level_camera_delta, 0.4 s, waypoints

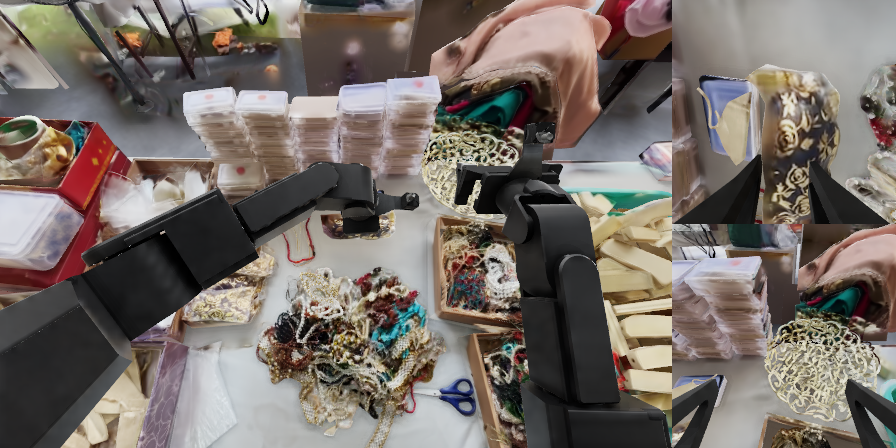R 257 396 335, 0 41 91, 100 0 1, 99. L 51 546 326, 16 96 24, 3 24 -97, 34. Base. Camera 648, -1 87 50, 100 1 0

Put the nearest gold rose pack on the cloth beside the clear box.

R500500500500500500500 L503544508500500501466
